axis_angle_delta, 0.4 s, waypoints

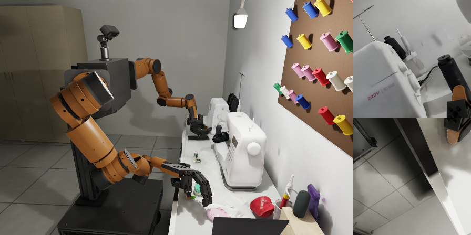R 439 -433 37, 9 -33 -94, -27 90 -34, 121, tips -97 -59 160, -157 -184 140, -133 -206 137, -38 -90 42, -19 -109 35. L 536 232 103, 93 17 -32, 23 -96 16, 53, tips -95 74 149, -105 127 153, -81 145 151, -37 91 42, -19 109 34. Camera 456 -1215 715, -10 93 -34, 99 10 0

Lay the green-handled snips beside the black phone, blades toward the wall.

right position: 0.1 -1.5 0.0; rotation: 0.11 0.01 -0.99 2.2; thumb: 0.0 0.2 0.1; index: 0.0 0.0 0.0; middle: 0.0 0.0 0.0; ring: 0.0 0.0 0.0; little: 0.0 0.0 0.0
left position: 0.0 0.0 0.0; gripper: 5.2; thumb: 0.0 -0.1 0.1; index: 0.0 0.0 0.0; middle: 0.0 0.0 0.0; ring: 0.0 0.0 0.0; little: 0.0 0.0 0.0
